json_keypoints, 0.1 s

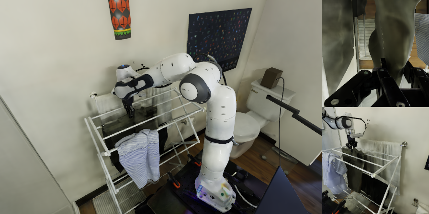R 585 80 247, 1 0 -100, -98 19 -1, 26. Camera -177 556 964, 56 -57 -60, -71 -70 0
{"arm": {"points": [583.6, 79.6, 367.1, 607.9, 75.6, 247.4, 562.4, 84.5, 246.8]}}

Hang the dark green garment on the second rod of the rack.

{"arm": {"points": [587.5, 81.1, 367.4, 596.7, 79.8, 247.3, 577.0, 83.5, 247.5]}}
